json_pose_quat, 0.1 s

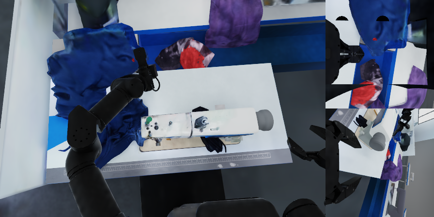R 268 -462 156, 76 28 -59, 37 -93 4, 108. L 663 150 28, 52 0 -86, 13 -99 8, 0. Camera 240 121 948, 21 -3 -98, -8 -100 1
{"right": {"position": [0.268, -0.462, 0.156], "rotation": [0.069, -0.874, -0.174, -0.448], "gripper": 0.108}, "left": {"position": [0.663, 0.150, 0.028], "rotation": [0.023, 0.960, 0.074, 0.268], "gripper": 0.000}}

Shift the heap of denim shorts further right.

{"left": {"position": [0.666, 0.150, 0.023], "rotation": [0.023, 0.961, 0.073, 0.267]}}
